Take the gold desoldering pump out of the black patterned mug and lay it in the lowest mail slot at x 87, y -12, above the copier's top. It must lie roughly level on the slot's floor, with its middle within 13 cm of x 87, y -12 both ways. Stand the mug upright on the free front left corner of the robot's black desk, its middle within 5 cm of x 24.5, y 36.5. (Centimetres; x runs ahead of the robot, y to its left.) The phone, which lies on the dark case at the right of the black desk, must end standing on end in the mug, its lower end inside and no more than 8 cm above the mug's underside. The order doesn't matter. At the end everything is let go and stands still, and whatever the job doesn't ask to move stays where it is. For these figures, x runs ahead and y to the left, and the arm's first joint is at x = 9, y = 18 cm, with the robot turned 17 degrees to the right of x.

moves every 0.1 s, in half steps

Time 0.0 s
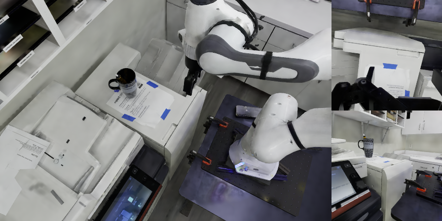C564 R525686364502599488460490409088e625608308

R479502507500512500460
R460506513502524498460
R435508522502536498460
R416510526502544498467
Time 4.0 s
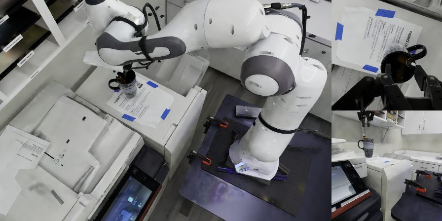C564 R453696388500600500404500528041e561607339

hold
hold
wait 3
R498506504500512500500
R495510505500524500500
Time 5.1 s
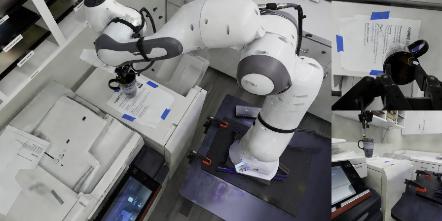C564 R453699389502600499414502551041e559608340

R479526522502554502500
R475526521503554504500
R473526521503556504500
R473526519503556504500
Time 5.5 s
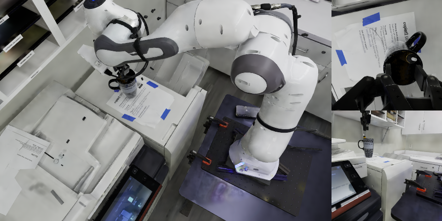C564 R452703391502600499431502573041e556609342

R476524517503556504500
R476524517503556504500
R476530517503550504500
R476536517503544504500
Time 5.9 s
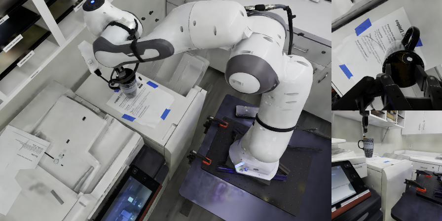C564 R450706393503600499453502588041e554611343

R476540513503530506500
R480540512503518506500
R483536510503508506500
R487530506501504506500
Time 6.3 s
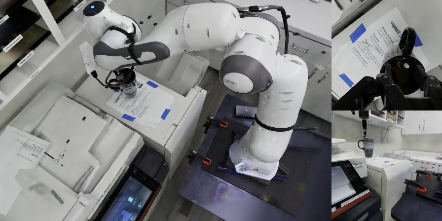C564 R449712394503600499462502593041e551613344

R489526505501502506500
R489522505501502506500
R490522503503502506500
R492522503503502506500
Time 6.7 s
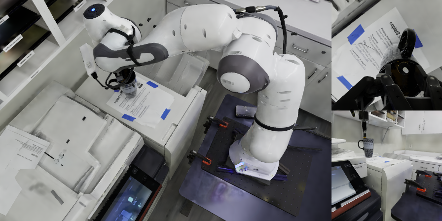C564 R448714394503600499463502593041e550614345

R492518503503500506500
R496514501
R498508502
R498506502
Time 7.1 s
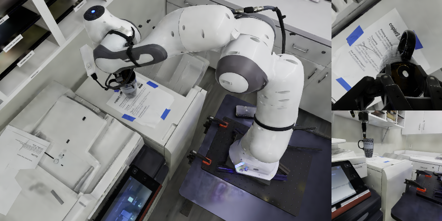C564 R448716395503600499463502593041e550614345

R498506502
R498506502
R500504500
R502502498
